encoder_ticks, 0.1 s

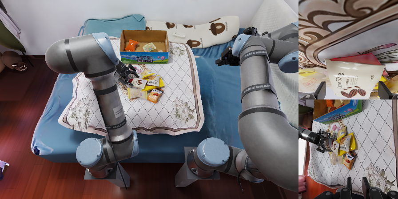R joints -108 -76 -112 -80 133 -13, 388 -330 330, 22 65 -73, 1 -75 -66, 20. L joints -74 -123 -99 -92 54 -35, 511 103 34, -37 -72 -59, 90 -43 -4, 81. Camera -192 -9 931, 53 2 -85, 0 -100 -2
821,1181,769,1133,3567,1895,20,1204,647,926,1005,2660,1650,81

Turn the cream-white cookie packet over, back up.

821,1181,769,1133,3567,1895,20,1205,640,924,1008,2659,1656,81
